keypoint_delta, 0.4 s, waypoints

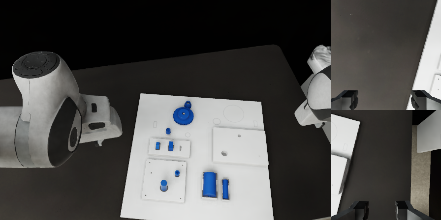R 399 618 356, 0 100 -1, 98 0 18, 30. L -199 617 295, 0 100 -1, 98 0 19, 62. Camera 765, 0 85 53, 100 0 0

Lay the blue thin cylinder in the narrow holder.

done
